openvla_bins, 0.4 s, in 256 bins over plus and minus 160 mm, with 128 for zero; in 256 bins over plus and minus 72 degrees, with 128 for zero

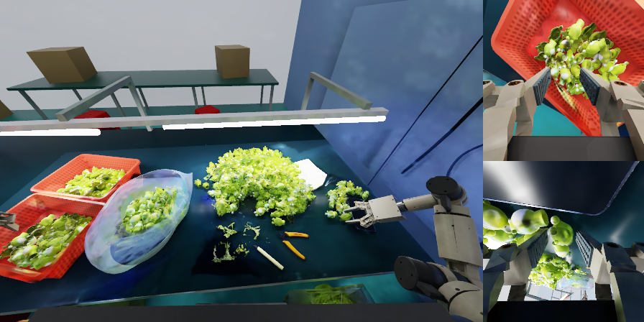R 480 248 705, -56 44 71, -17 77 -61, 42. L -785 230 515, -23 65 73, 83 -25 49, 42. Base. Head 0 41. Camera 679, 0 -75 -66

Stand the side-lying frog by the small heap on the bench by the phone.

128 128 129 128 128 128 68 128 128 128 128 128 128 145 128 128 128 128 128
